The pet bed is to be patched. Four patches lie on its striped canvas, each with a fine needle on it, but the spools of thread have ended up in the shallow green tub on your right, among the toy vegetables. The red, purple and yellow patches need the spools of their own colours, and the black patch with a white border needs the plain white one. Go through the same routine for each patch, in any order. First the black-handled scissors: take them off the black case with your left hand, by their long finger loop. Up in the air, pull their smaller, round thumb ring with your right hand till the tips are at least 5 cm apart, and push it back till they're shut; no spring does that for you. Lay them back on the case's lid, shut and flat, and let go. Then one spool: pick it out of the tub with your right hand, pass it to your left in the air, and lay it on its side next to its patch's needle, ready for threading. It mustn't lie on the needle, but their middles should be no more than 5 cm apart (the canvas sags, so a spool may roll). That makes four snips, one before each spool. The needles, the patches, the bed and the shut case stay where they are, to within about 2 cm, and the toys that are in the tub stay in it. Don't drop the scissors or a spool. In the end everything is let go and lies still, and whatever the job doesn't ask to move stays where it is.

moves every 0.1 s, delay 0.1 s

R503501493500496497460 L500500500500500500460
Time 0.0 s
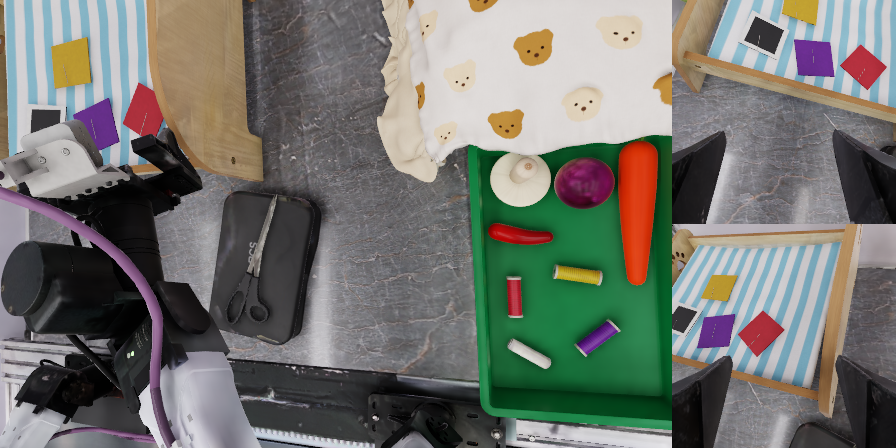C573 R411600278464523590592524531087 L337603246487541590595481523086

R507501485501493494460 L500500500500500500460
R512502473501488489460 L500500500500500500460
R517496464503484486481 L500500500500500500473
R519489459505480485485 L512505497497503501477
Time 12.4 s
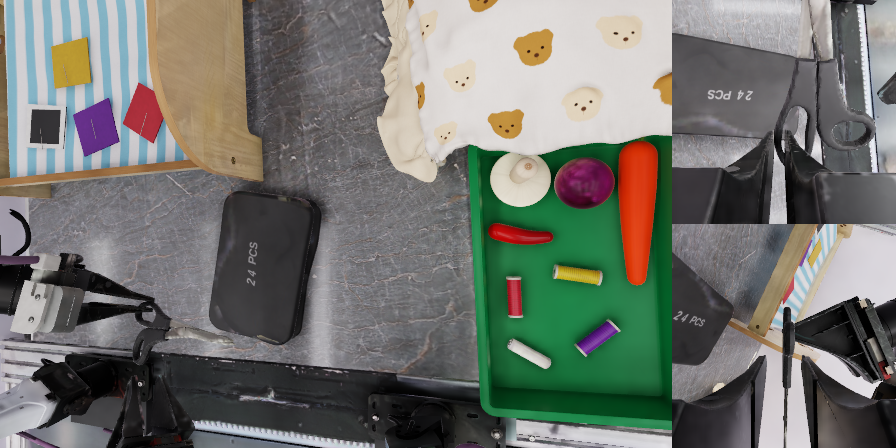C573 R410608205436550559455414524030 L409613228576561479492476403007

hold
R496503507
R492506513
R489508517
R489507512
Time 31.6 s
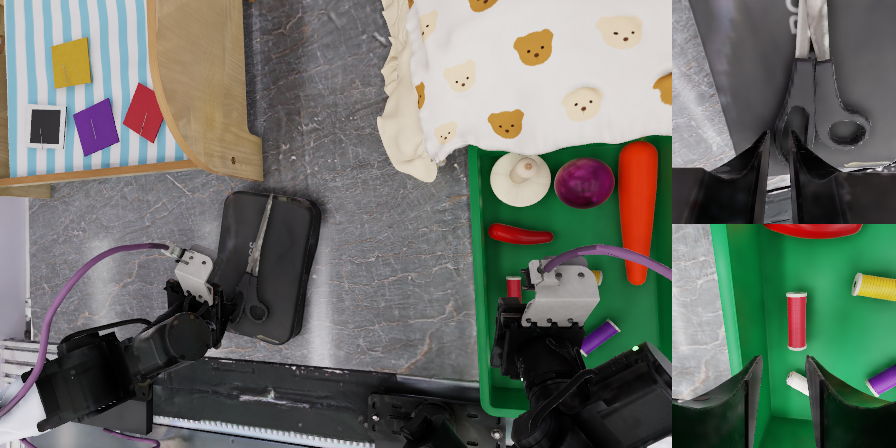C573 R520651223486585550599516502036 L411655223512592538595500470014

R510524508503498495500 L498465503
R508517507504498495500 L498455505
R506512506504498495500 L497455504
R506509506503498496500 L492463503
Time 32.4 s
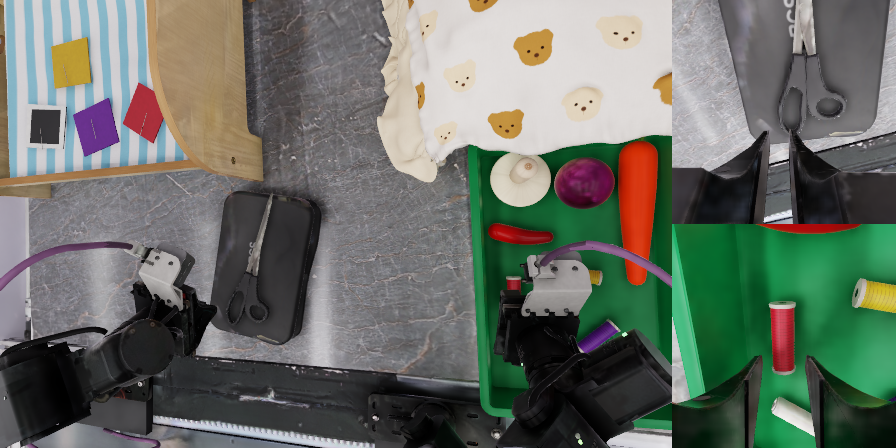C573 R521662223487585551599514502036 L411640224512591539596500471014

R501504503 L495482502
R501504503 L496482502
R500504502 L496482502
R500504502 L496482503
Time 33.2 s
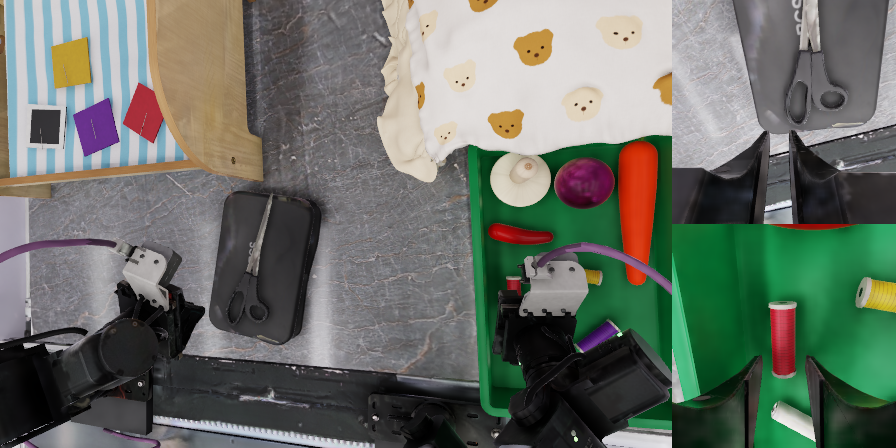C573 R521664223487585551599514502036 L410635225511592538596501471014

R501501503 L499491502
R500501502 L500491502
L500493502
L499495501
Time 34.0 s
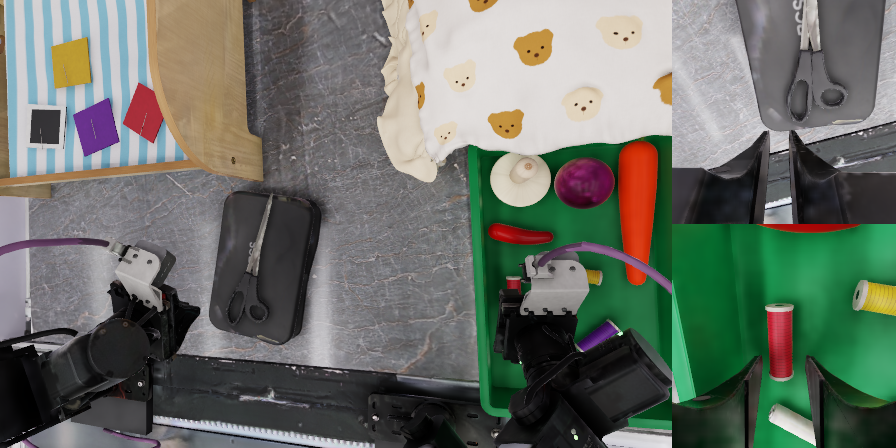C573 R521664224488585552599513503036 L409632225511592539595501470014

hold
R500500500500500500471 L501500500500500500521
R500500500500500500471 L501500500500500500521
R500500500500500500480 L501500500500500500517
R500500500500500500490
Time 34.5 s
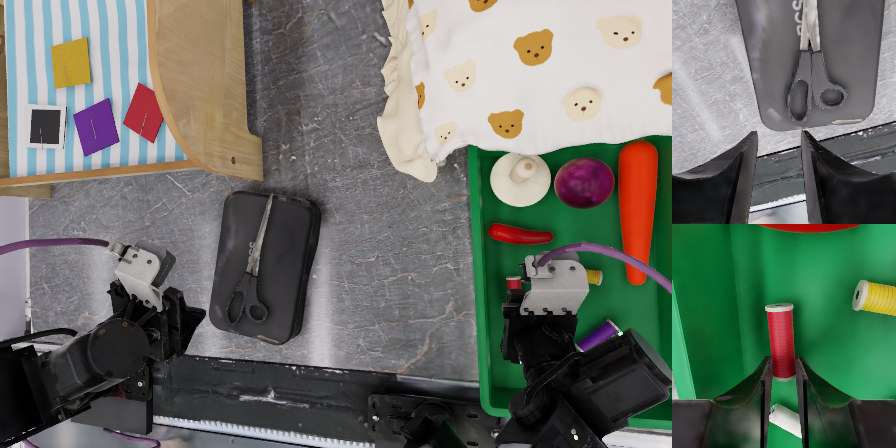C573 R521664224488585552599513503019 L409632225512592539595501470034

R500500500500500500490
R500500500500500500490
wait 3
R500495500 L501499501502504500500
R501490500 L501497502504508500500
R501477501 L503493504507515500500
R501464501 L504490506511519500500
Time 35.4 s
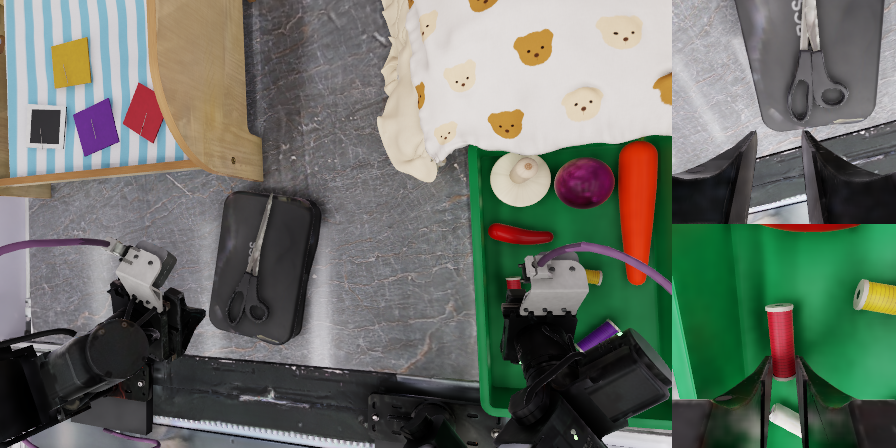C573 R521664223487585551599514503019 L409632225512591539594502467035

R500450504501497498490 L504490506512521500500
R496446504501495498490 L503493506512522501500
R490453501499493499490 L502497505511520502500
R480458499497491501490 L503498506512519502500
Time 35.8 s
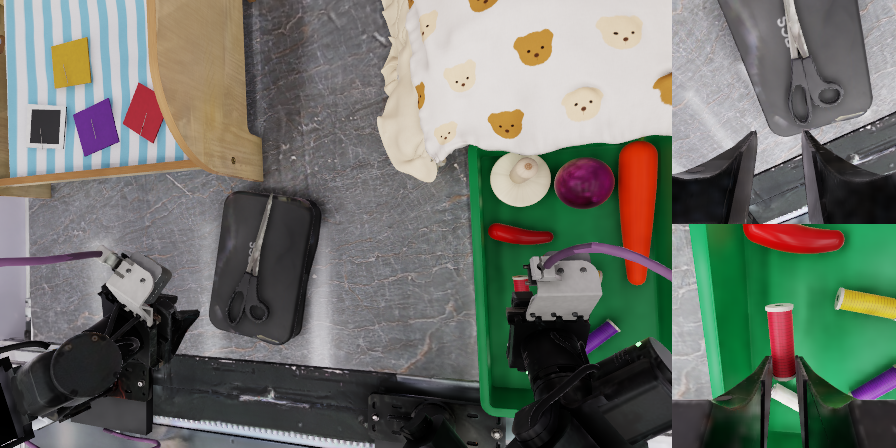C573 R522651225489584553599509505019 L411627227522587544587503450035

R473460498496489502490 L504498506512520502500
R472462498496489502490 L504497505511519501500
R467466499495488503490 L505496506512519501500
R462471499493488505490 L506496505512519501500
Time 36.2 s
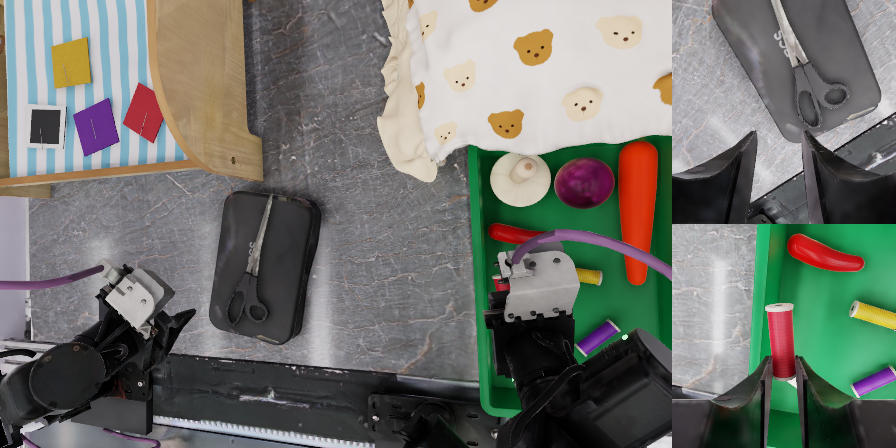C573 R516640227482584551598510517019 L411625228529583547577509436035

R461476499492489507490 L506497505511519501500
R460479498491491509490 L507497504510519500500
R459482498490493510490 L507497504510520500500
R457484499489493511490 L507497503510519500500
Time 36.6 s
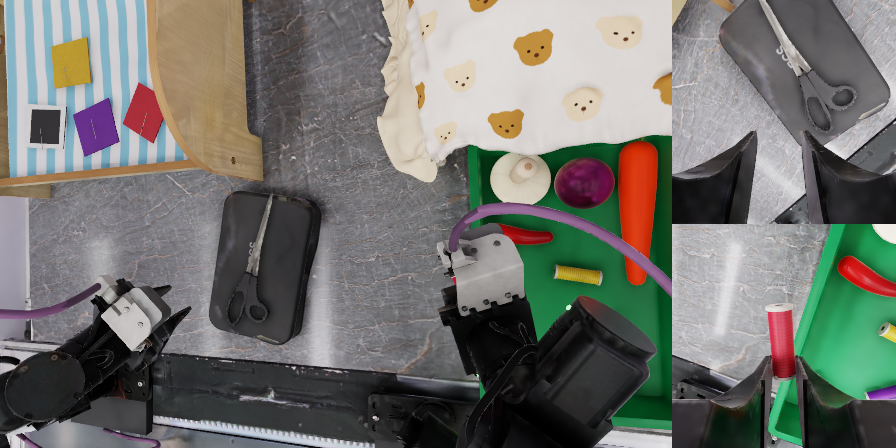C573 R504634229471585543593516532019 L412623230536579549565516426035

R454483501489493512490 L508496504510520500500
R454482502489493513490 L509496504510520499500
R455482502489494513490 L509497504510520499500
R454481502489494513490 L507497505510519499500
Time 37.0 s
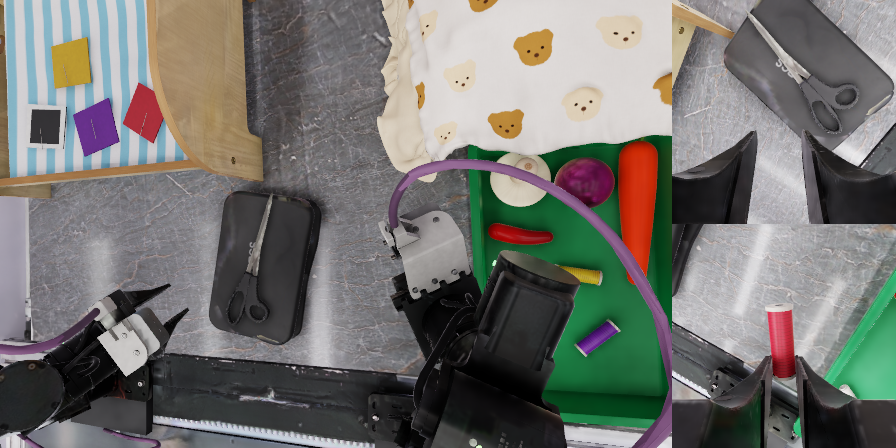C573 R491631230458585530586528542019 L413620230545575548551523417035

R453480502489494513490 L508496505510520499500
R454480502490494513490 L508495505510519499500
R453480503490494513490 L509495505510520499500
R453480503489493513490 L508496504510520499500
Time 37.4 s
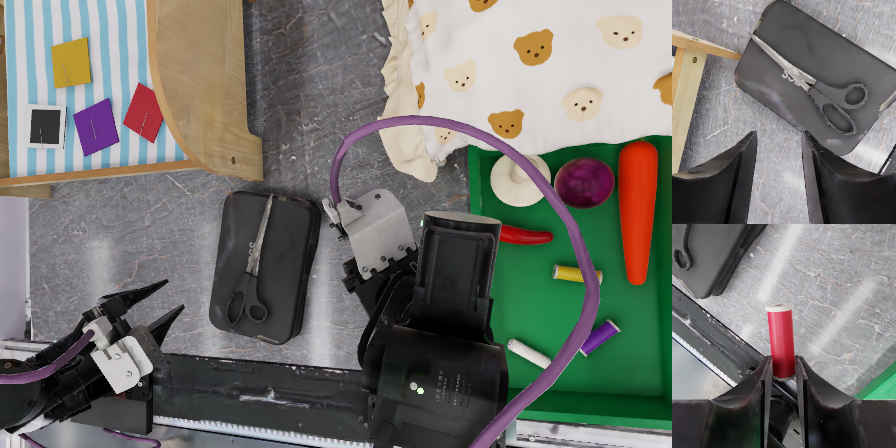C573 R477628232446582518578540549019 L414617231553571546536530412035

R454480503489493513490 L508496504510520499500
R453479503489493513490 L509497503510520499500
R453479502489493513490 L510496503510520499500
R453478502490493513490 L510496503510520498500
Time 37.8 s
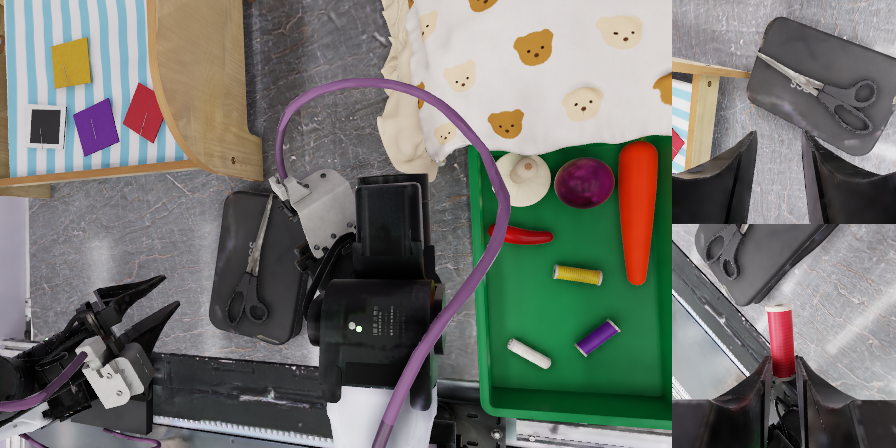C573 R466625234437578506568551552019 L415615232559568543523537410035

R453478503489492513490 L509496503510520498500
R452478503489492513490 L509495502510521498500
R454478503489492513490 L509495502509521498500
R453478502488491513490 L510495501510522498500
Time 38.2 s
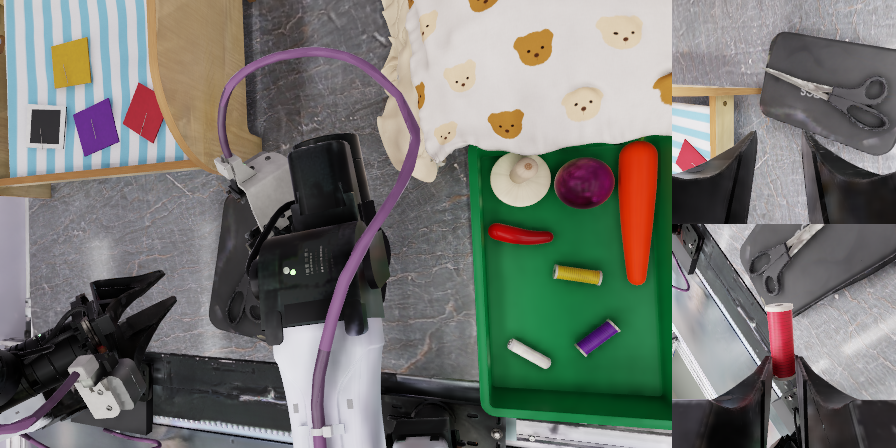C573 R450621236429570491555563555019 L416613234566565537506545411035

R456478501489492512490 L510495501510521498500
R460479501489493511490 L510494500509520498500
R472482498491495508490 L510496499507516498500
R477482498492496507490 L509495499507516498500
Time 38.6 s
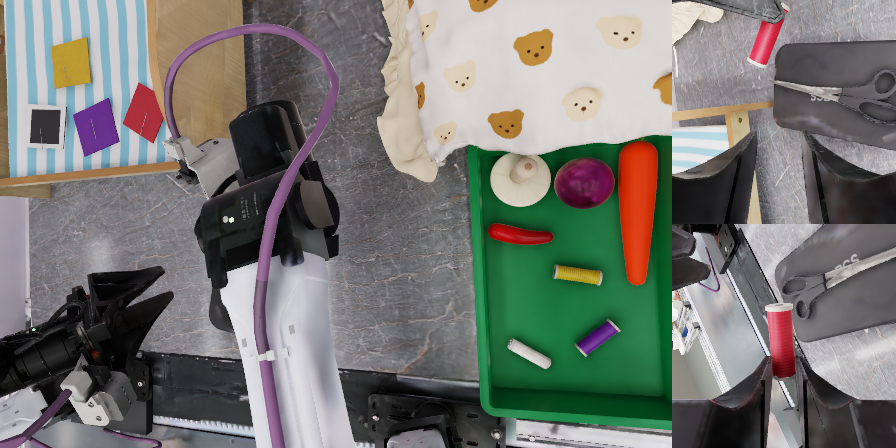C573 R439619239424562480543571556019 L416611235571563531492551414035

R480483498493497507490 L509494500507516497500
R480484498493497506490 L509494501507515497500
R482486497493497506490 L509493500506514497500
R485486497493498504490 L509494499505513497500
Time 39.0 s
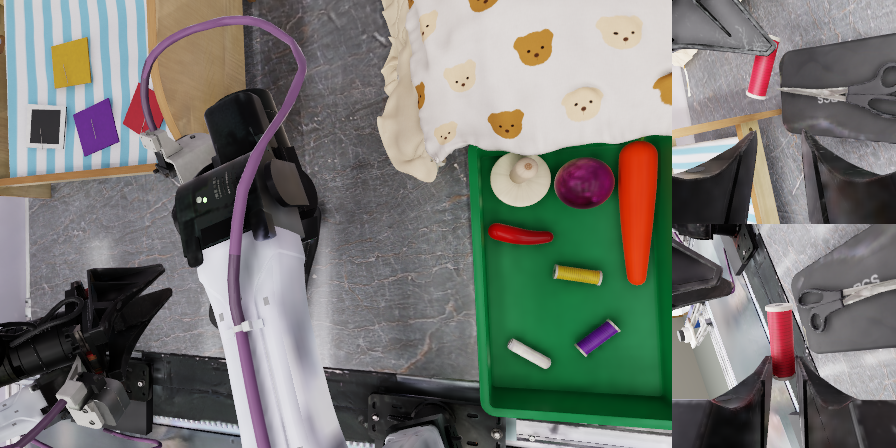C573 R432616240422556473536576555019 L417610235575562525481556420035

R490487497494499503490 L510492500506515497500
R494488497495500502490 L510490501508517497500
R497489497496501502490 L510490501508518498500
R497490497496501502490 L510492500507518498500
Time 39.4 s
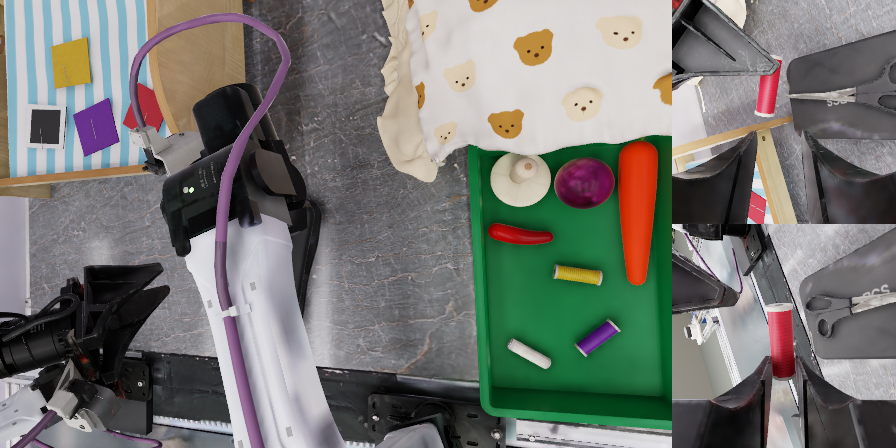C573 R430615240421554471533577554019 L418608236578559521473561426035

R497491497496501502490 L510494500507518499500
R498491497496501501490 L508497498504514499500
R498492498497500501490 L508499497502511499500
R499494499 L507501496500507499500
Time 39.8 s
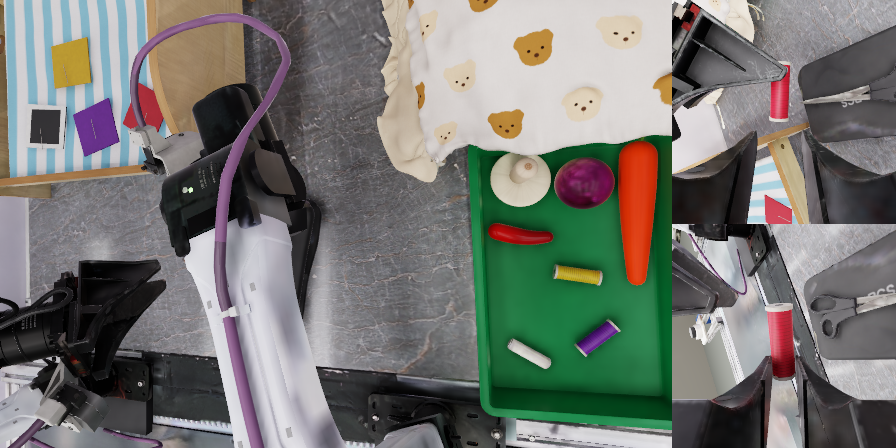C573 R430615239421553470533579553019 L419606237580558515465566434035

R499497499 L506502497499505499500
L505502498499504499500
L505502499499503498500
L505501499499503498500
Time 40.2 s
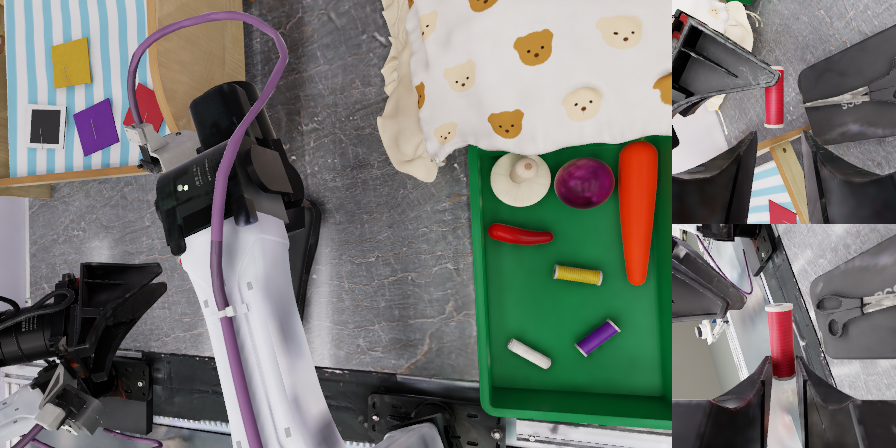C573 R429613239420552469532580551019 L419606236581558512462567436035

L504500500
L503499500
L502499501
L501498502
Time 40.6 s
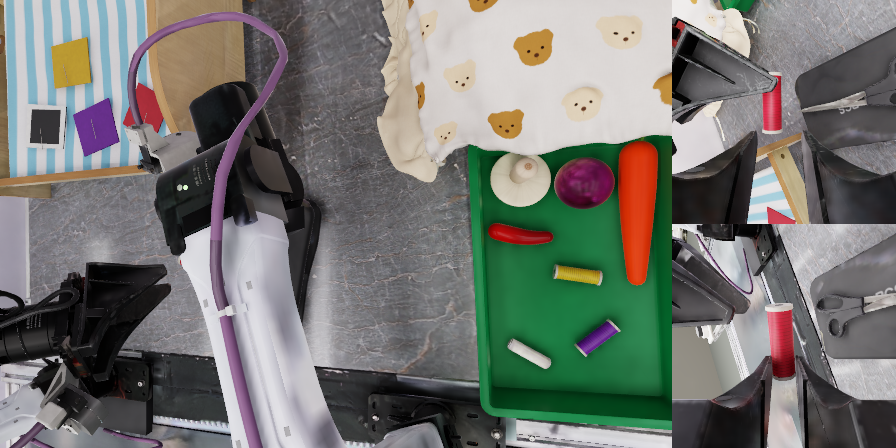C573 R429613239420552469532580551019 L420606235581558509461566436035

L500499502
hold
hold
hold
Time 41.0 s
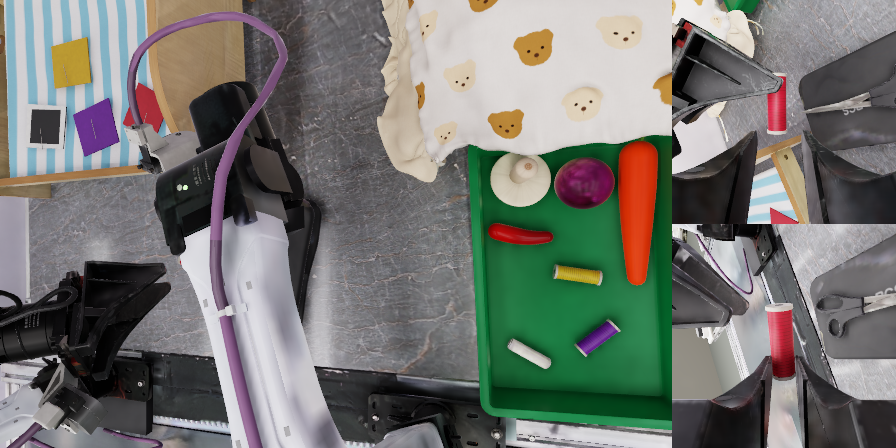C573 R429613239420552469532580551019 L420605236582556510462567436035

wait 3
L504506503500498502500
L507510506500497502500
L509513509500497503500
L507511509500496503500
L506510507500496502500
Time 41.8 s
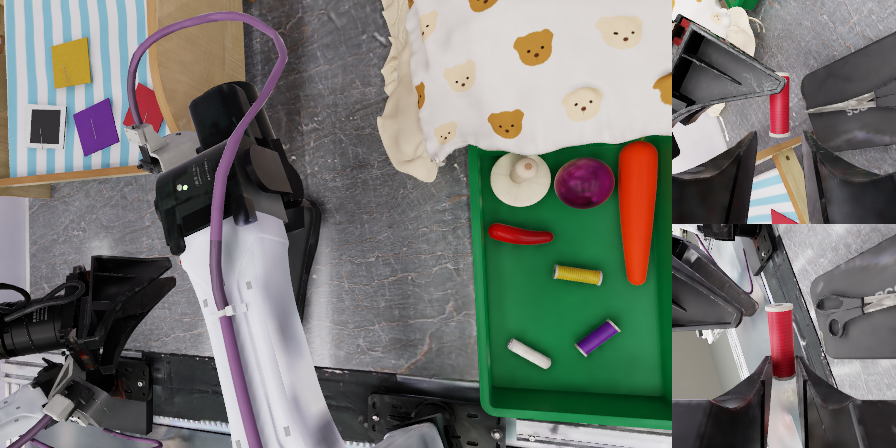C573 R429613239420552469532580551019 L421607237582557511462567436035

L506507505501497502500
L507507506501496502500
L507510506500496502500
L507510506500496502500
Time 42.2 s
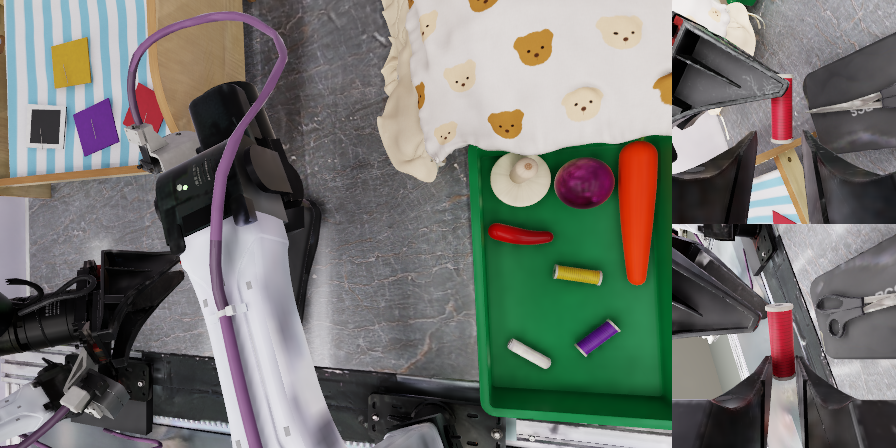C573 R429613239420552469532580551019 L423609239581558512461567437035

L506509506500496502500
L504507504499496502500
L502507502499497502500
L501504501499497501500
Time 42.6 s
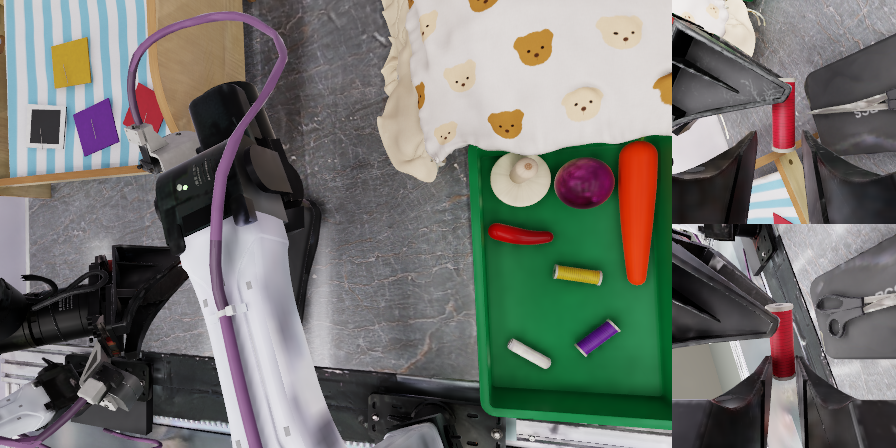C573 R429613239420552469532580551019 L425611241580559514461567437035

L501503500
L501503500
L501504500499497501500
L500504500
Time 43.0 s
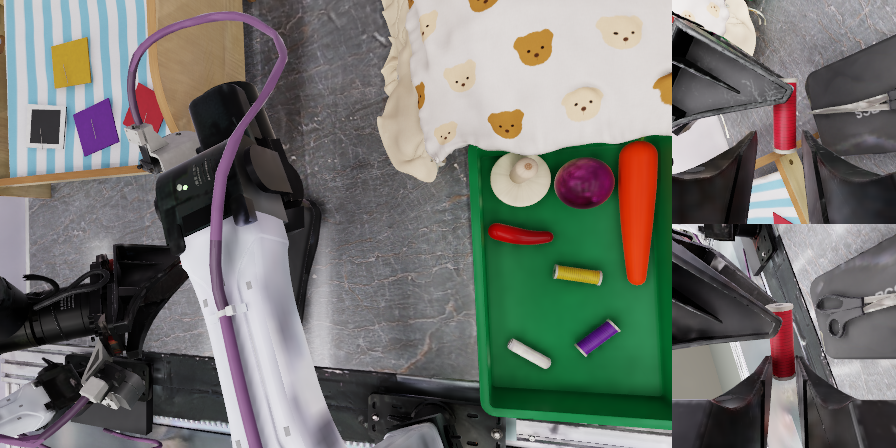C573 R429613239420552469532580551019 L425611241580558514462567437035

L500504500
L499504500
L499503500
L499503499
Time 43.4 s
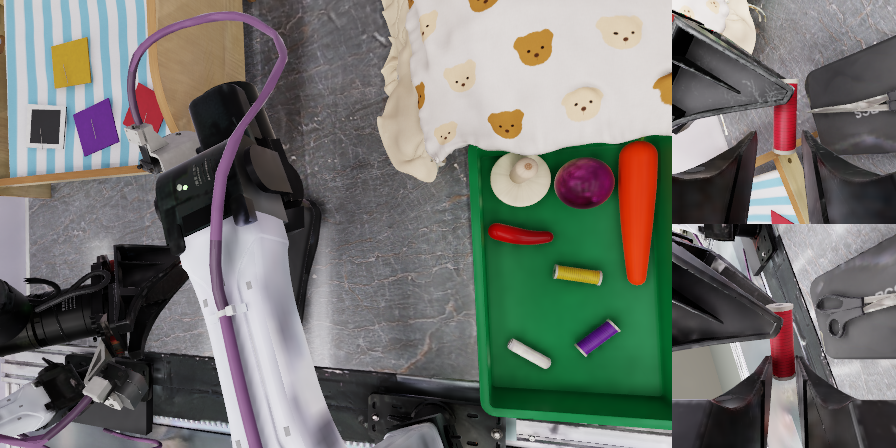C573 R429613239420552469532580551019 L425611241579559516463567436035

L500503499
L500502499
hold
hold
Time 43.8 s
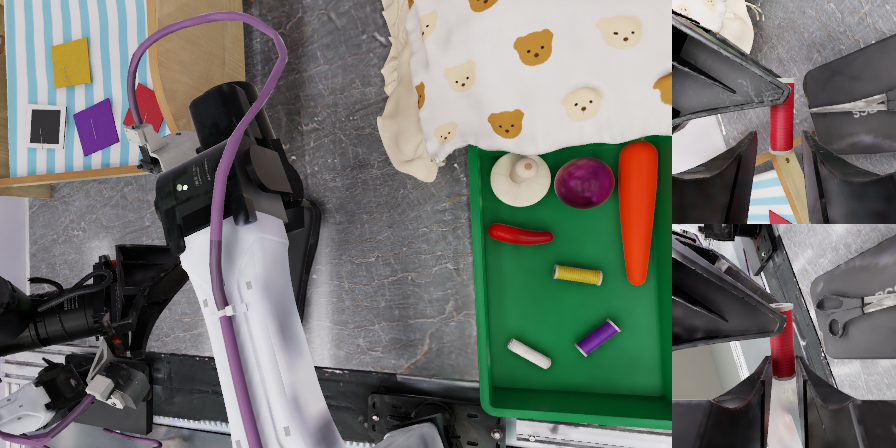C573 R429613239420552469532580551019 L425612241579559516463566435035

hold
L500500499500501500472
L500500499500501500472
L500500499500501500480
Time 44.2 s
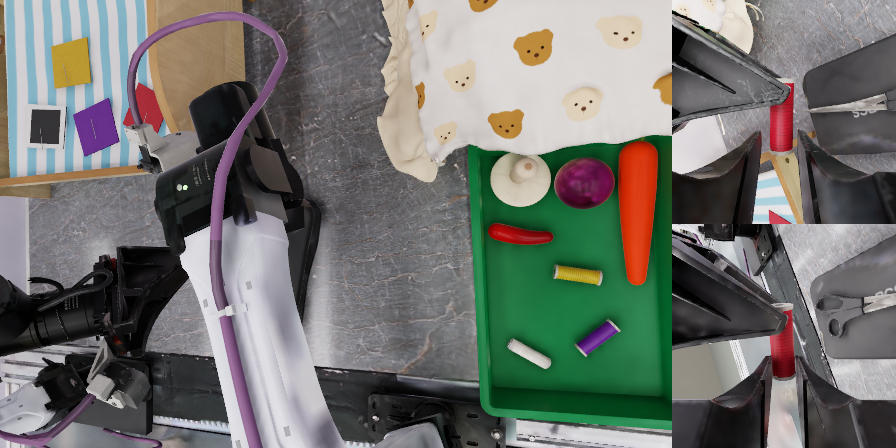C573 R429613239420552469532580551019 L425612241579560516463566435024

L501499500500501500490
L501499500500501500490
L501499500500501500490
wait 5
L500498500
L500498500
L500498500
L501498499
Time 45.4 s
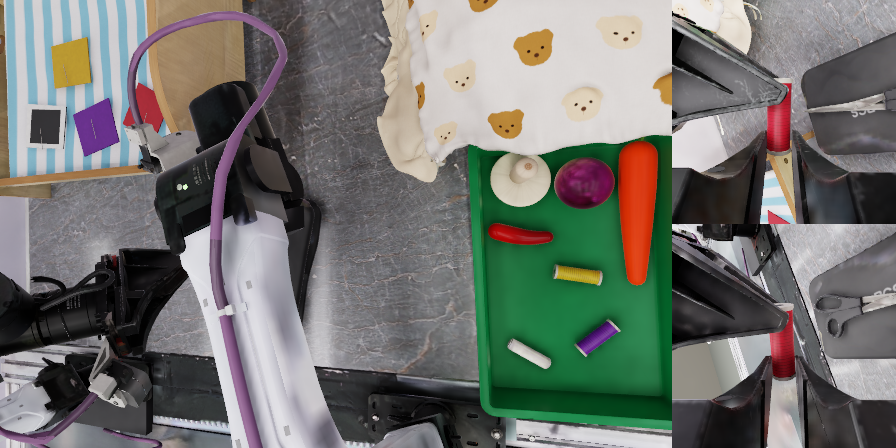C573 R429613239420552469533580551019 L425612241579560515462566435019

L501497499
L500498499
L500498499
L500498499
R500500499500500500514 L501498499
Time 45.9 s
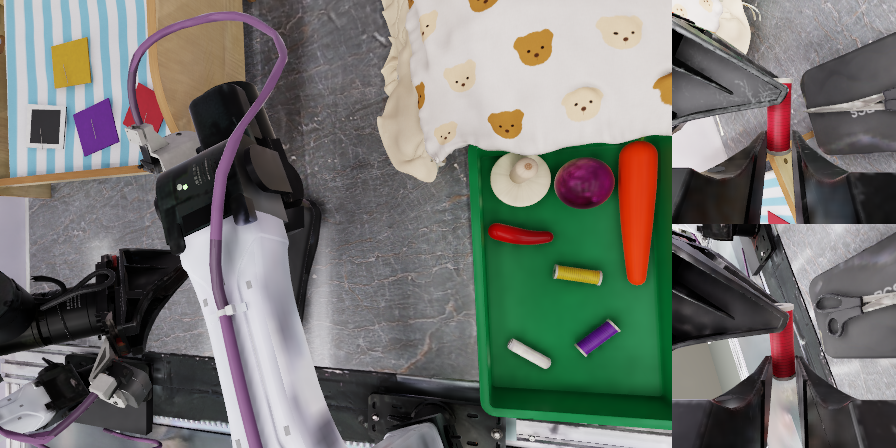C573 R429613239421552469533580551019 L425612241578560515462566435019

R500500500500501500511 L500498500
R500500500500501500509 L500498499
L499498501
L499498502
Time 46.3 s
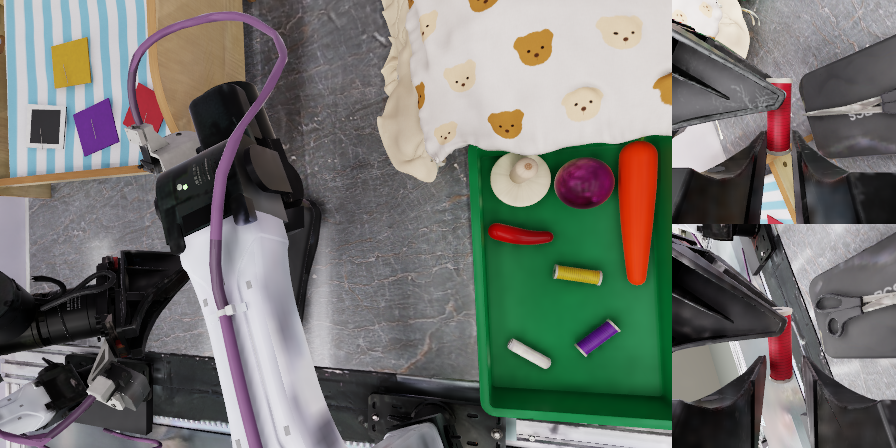C573 R429613239421552469533580551030 L426612240579560513461565435019

L499498503
L499498503
L499498502
R505496499501499500500 L499499502
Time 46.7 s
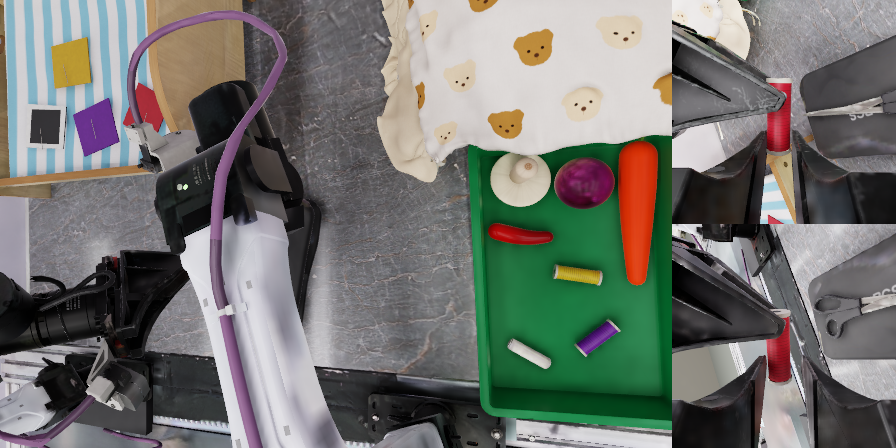C573 R429613239420552469533580551030 L426612240579560513462565435019

R510491500504498500500 L498500502
R514488497509496499500 L488497505501498500490
R516485494514494498500 L478494508500497500490
R517486489521492497500 L467493513497494499490
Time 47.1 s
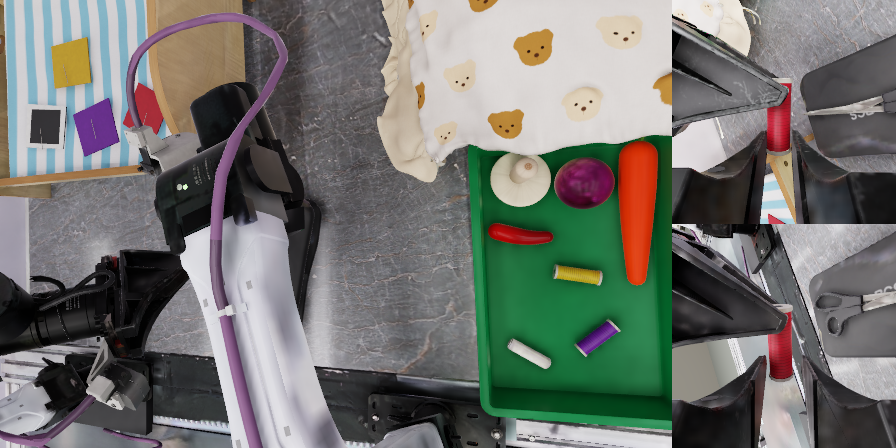C573 R430613238421553469532579553030 L425612241579560514462566435019

R516487484526490496500 L459493516494492498490
R515490480528489495500 L461498519490490497490
R514497478527489494500 L465503520486488496490
R512502480527489493500 L470507522483486496490
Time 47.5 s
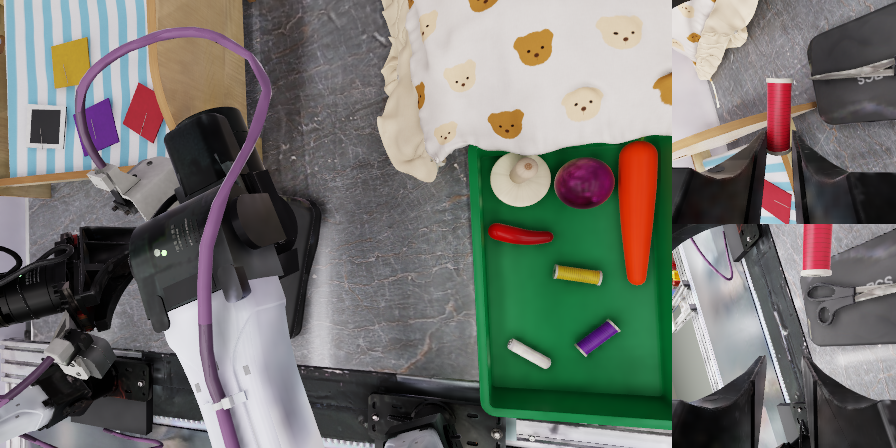C573 R434608234424559474529567568030 L414610248577560521470564430019

R511505484527489494500 L473509523481484495490
R511504487528489494500 L474513525479483494490
R511503488529489494500 L474516525478482494490
R510502489529489494500 L473515525478482493490
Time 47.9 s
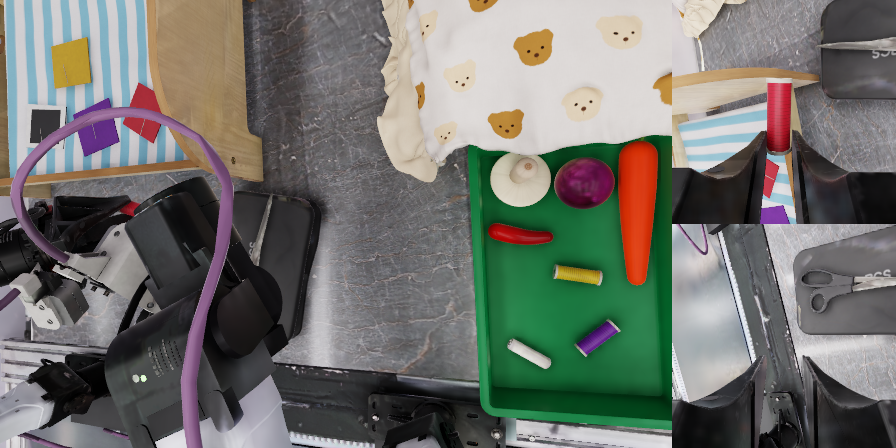C573 R436607223430569482523546586030 L402611260574561528487554417019

R510502490530490494500 L474513525478482493490
R510502491529490494500 L474512525478482493490
R510502492529491494500 L474513525478481493490
R509501493529491494500 L474514524478481493490
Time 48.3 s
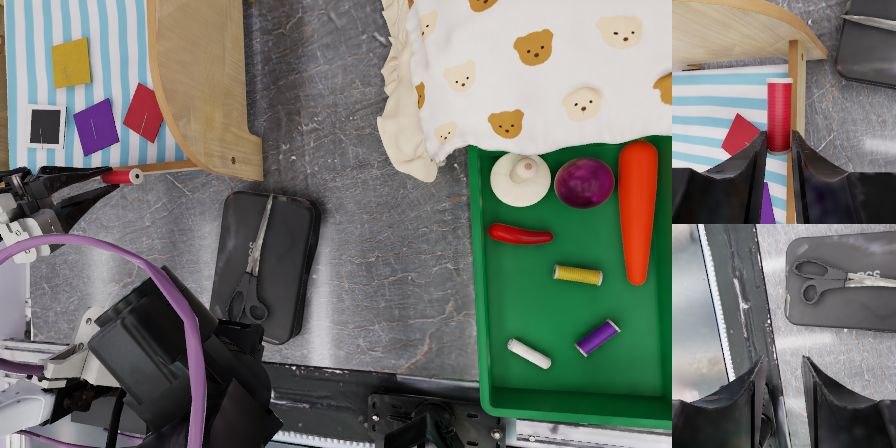C573 R439606215434575492513522597030 L393614271570563533508540409019

R509501494530492493500 L474515523478481492490
R508500495530492493500 L473514524478480492490
R508500496530493494500 L473514524478480492490
R508499498529494494500 L473514524478480492490
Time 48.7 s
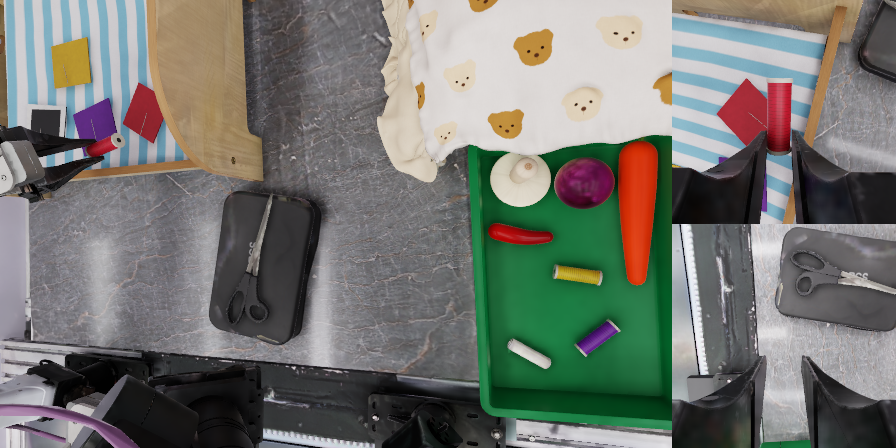C573 R441606208437578501503501600030 L384617280566566537526526407019

R507499501528495495500 L475514523478481492490
R504498507522498496500 L484513513482486493490
R502498511518501497500 L487514510485489494490
R500498513515502497500 L490514506487492495490
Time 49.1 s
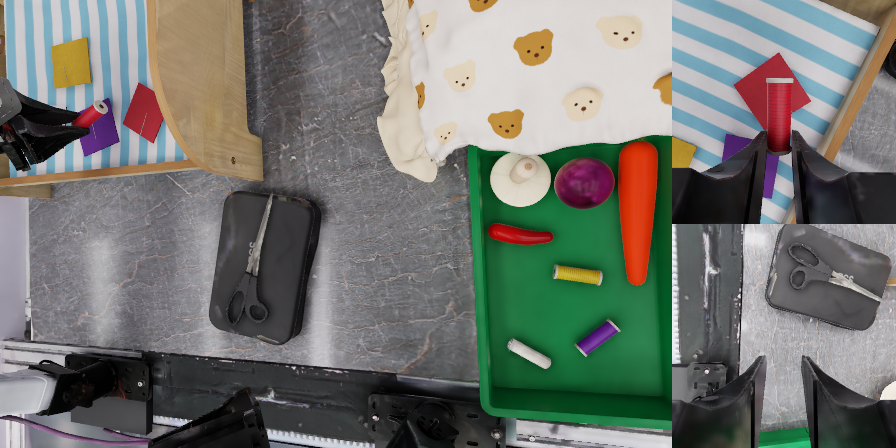C573 R444606201439579513490477597030 L374620292561569539546509412019

R499498511514502498500 L490512509489493495490
R498498509512501498500 L490512510490493496490
R498498511509503499500 L492513506491495496490
R497496513507504500500 L496511504492496496490
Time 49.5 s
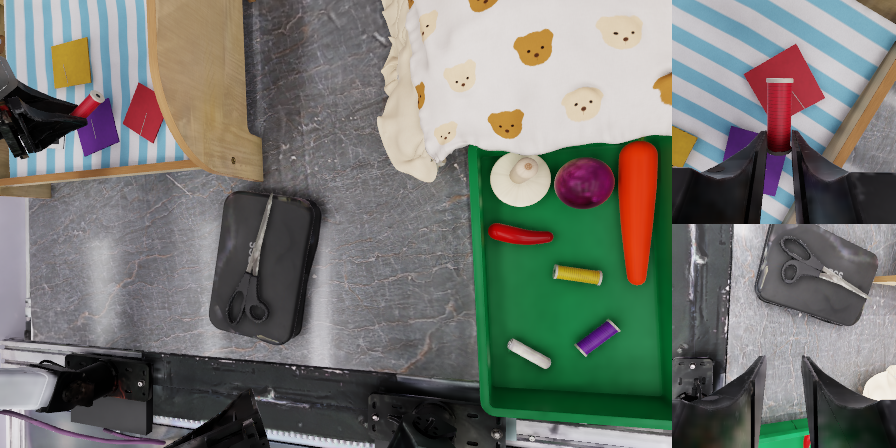C573 R445607201442579518487469594030 L371622296559571539553503415019

R497497512505504500500 L497510503493498496490
R496497511504503500500 L497510503494498496490
R496497510504503501500 L497510503495498497490
R496497509504503501500 L498510502495498497490
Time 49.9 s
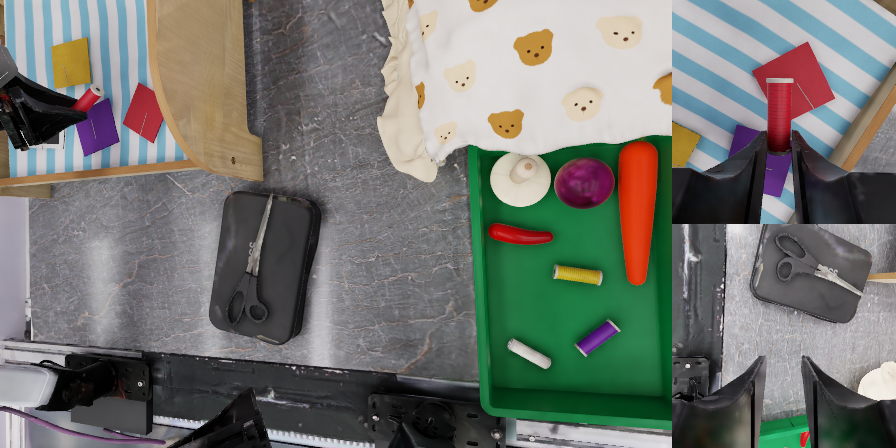C573 R445606202442579521488466593030 L369624298558572538555500416019

R496497507503502501500 L499508502495499496490
R498498504 L500507501496499497490
R499499502 L500506499496499497490
L501506496496500497490
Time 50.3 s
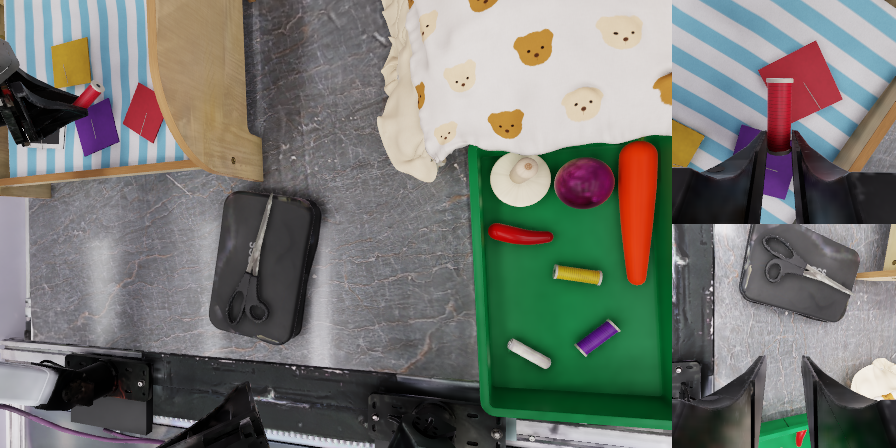C573 R444605204441577525490463592030 L368625300558572539556500417019

L502506496496500497490
L502506496496500497490
L502506496496500497490
L502505496496500497490
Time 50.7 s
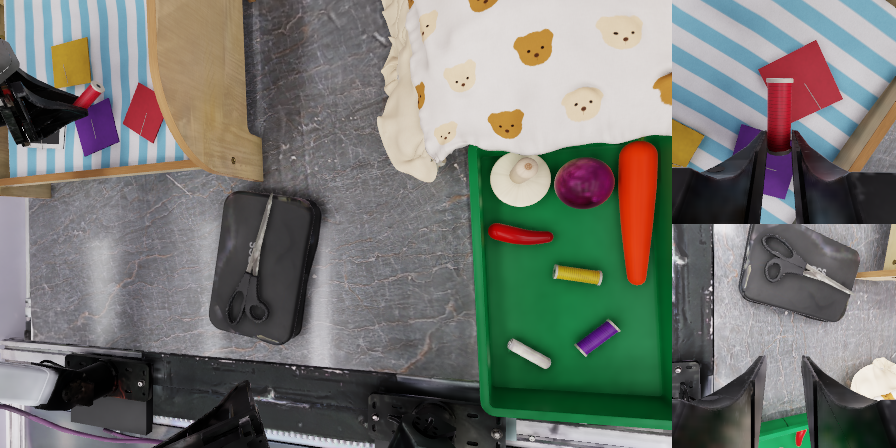C573 R444605204442577525490463592030 L368625300558572538556499417019

L501505497497500497490
L501503498498500498490
L501501499
L501501499
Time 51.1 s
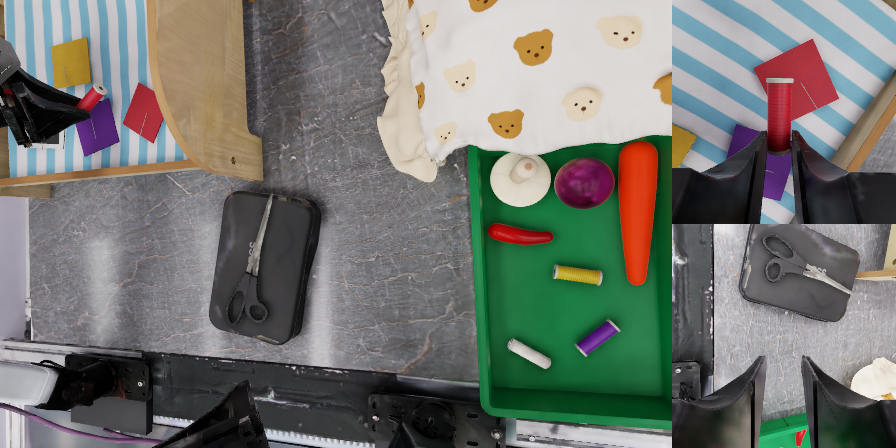C573 R444605204442577525490463592030 L368626299559572537556496417019

hold
hold
hold
L503510499501497500490
L505518499504495500490
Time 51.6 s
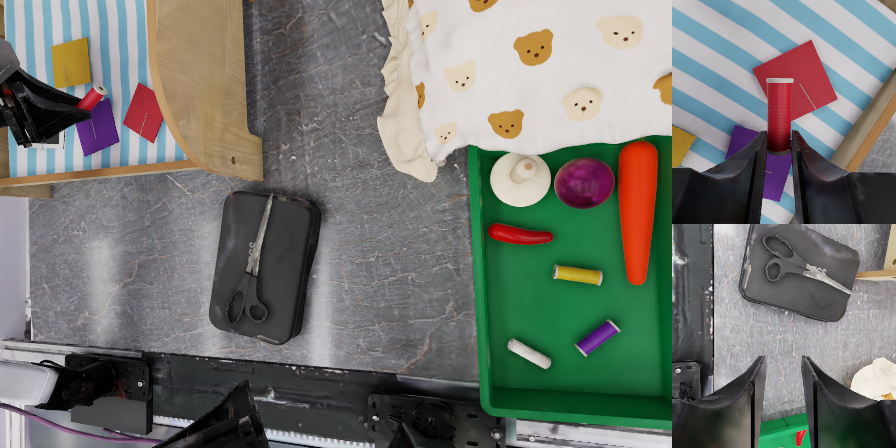C573 R444605204442577525490463592030 L368626299560572536556495417019

L506525499504493500490
L505516504507492500490
L505500512511493501490
L503493514512495502490
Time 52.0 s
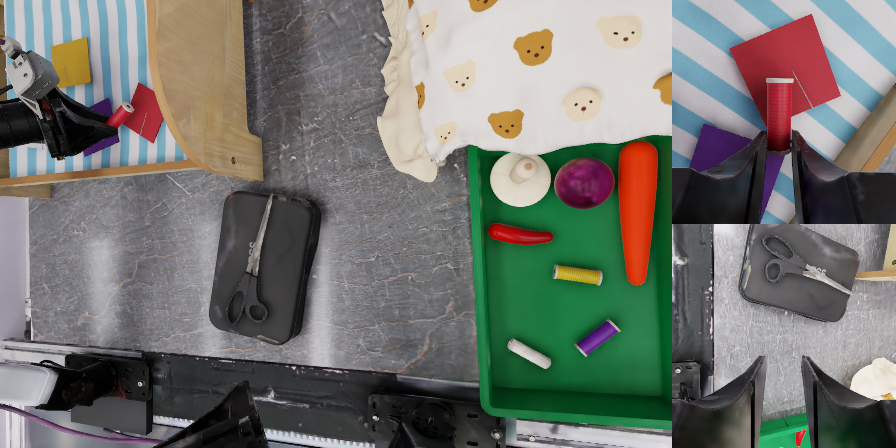C573 R444605204442577525490463592030 L369639296559573535560488421019

L501492512509497502490
L500494509507498503490
L500496507505498503490
L499497505504498503490
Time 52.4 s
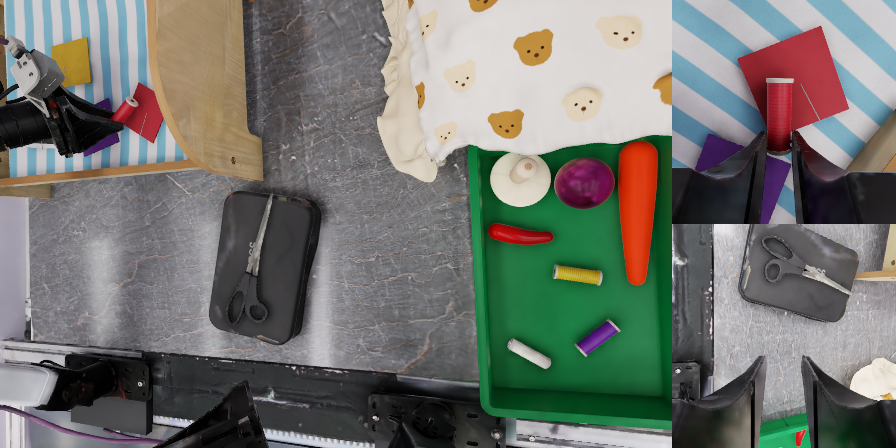C573 R444605204442577525490463592030 L370640298559571539562491422019

L499500504503498503490
L500504503502499503490
L500507503501499503490
L500507502501499503490
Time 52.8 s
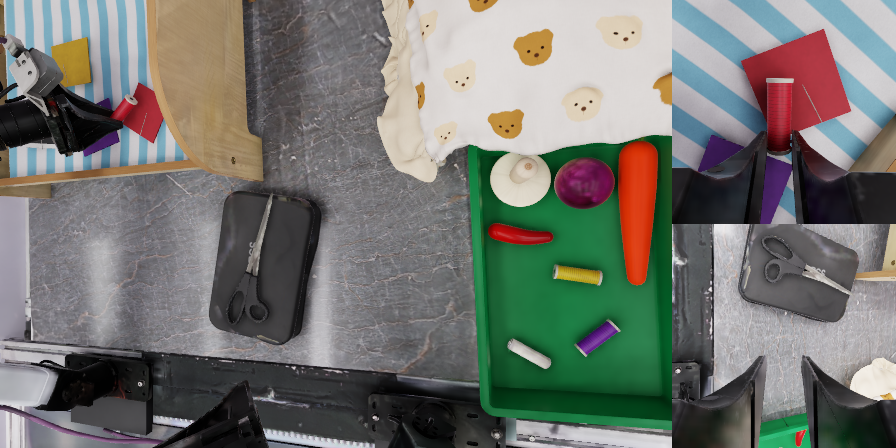C573 R444605204442577525490463592030 L370640298558571540563492422019

L500507502501499503490
L499506502501499503490
L500506502502499503490
L500506502502499503490
L500505502501499503490
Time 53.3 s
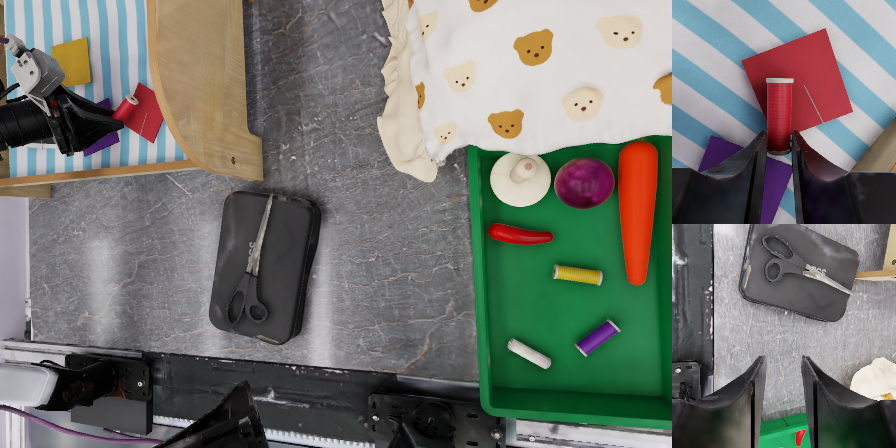C573 R444605204442577525490463592030 L370641298558571540563492423019

L499501503
L499498503
L499498502
L499498502
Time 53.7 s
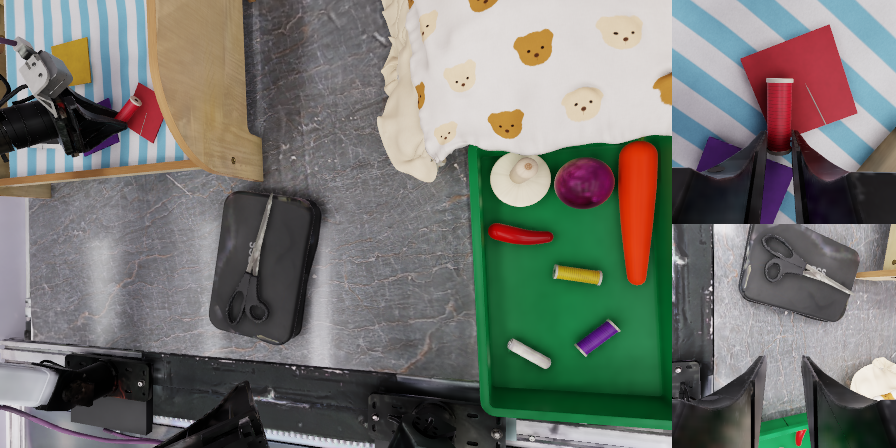C573 R444605204442577525490463592030 L370642299556572540563494423019

L500498501
L500498501
L500498501
L500498501
L500498501
L500498501
L500498501501500500516
L500498501501500500516
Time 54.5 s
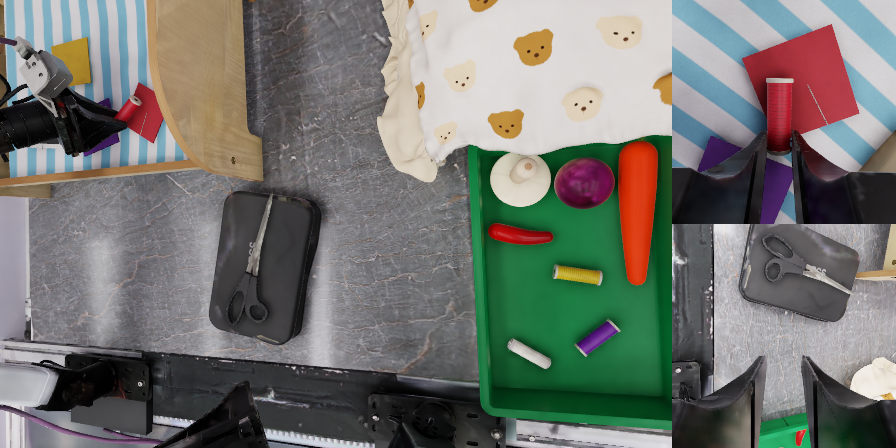C573 R444605204442577525490463592030 L370642299556572541564494423019

L500498501501500500515
L500498501
L500498501
L500498501
